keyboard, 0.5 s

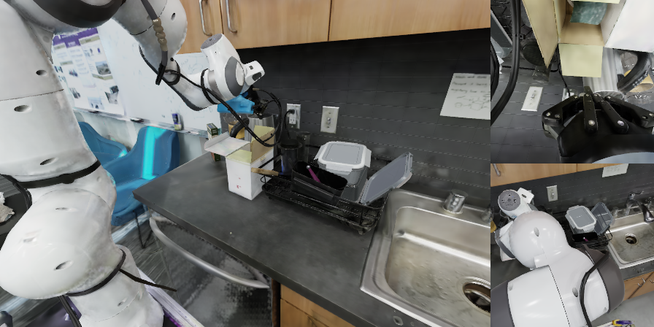R 43 238 866, 39 78 49, -82 5 57, 1. Camera 504, -3 45 89, 100 7 0

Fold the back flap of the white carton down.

> a1 f48 s10 k1 j1 x1
